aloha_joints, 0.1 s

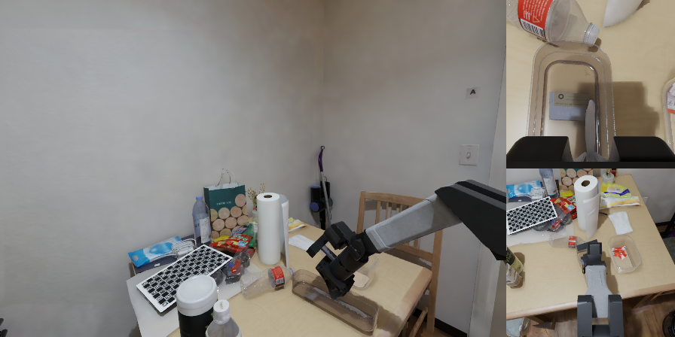R joints -9 121 78 -13 -4 -17, 469 -75 27, 56 -2 -83, 12 -99 10, 8. Camera 164 455 525, 79 -60 -14, -61 -79 -4
[-0.158, 2.112, 1.356, -0.228, -0.068, -0.289, 0.11]

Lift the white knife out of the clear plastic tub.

[-0.164, 2.141, 1.373, -0.218, -0.084, -0.283, 0.00]
